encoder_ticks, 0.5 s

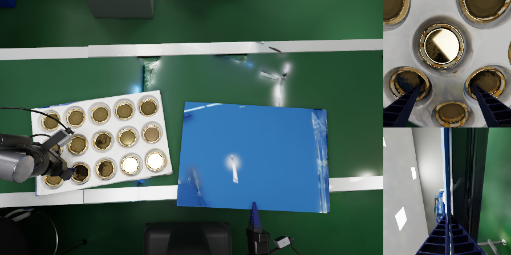R joints 24 -17 32 -56 -28 -71 -9, 184 -242 8, 100 -6 -7, -7 1 -100, 5. L joints -25 69 -38 -82 73 61 116, 340 415 17, 10 -8 -99, -64 -77 0, 94. Camera 300 0 877, 18 -3 -98, 0 -100 3
2325,1860,2407,1411,1734,1236,1944,5,1761,2832,1616,1112,2884,2738,3365,94

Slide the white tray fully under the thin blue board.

2381,1860,2316,1214,1662,1332,1887,0,1811,2871,1604,956,2828,2734,3268,94
